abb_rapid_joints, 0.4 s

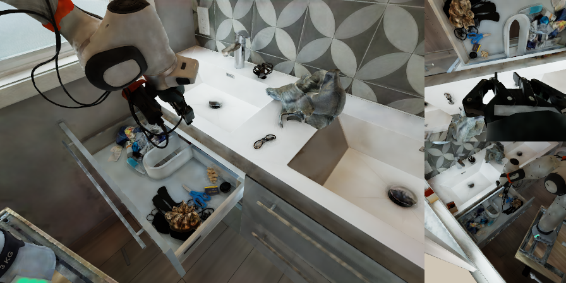R joints -13 2 -4 -142 18 160 -6, 521 -158 48, 30 0 -95, 43 89 13, 44. Camera 101 -487 447, 62 35 -70, 44 -89 -5
MoveAbsJ [-12.7,2.3,-4.5,-141.8,17.9,160.4,-6.4], vmax, fine, tool0;
g_MoveTo 44.2;

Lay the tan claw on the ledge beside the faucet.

MoveAbsJ [-12.1,0.6,-4.6,-147.4,12.4,163.0,5.2], vmax, fine, tool0;
g_MoveTo 43.8;
